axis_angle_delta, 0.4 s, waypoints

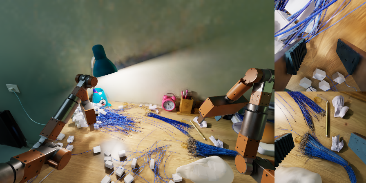R 547 -347 158, 37 7 -93, 18 -98 -1, 88. L 620 267 52, 0 0 -100, -85 -53 0, 48. Base. Camera 51 3 574, 88 0 -47, 0 -100 0

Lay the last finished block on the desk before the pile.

right position: 0.0 0.0 0.0
left position: 0.3 -0.5 -0.2; rotation: -0.01 -0.01 1.00 24.2; gripper: 4.8
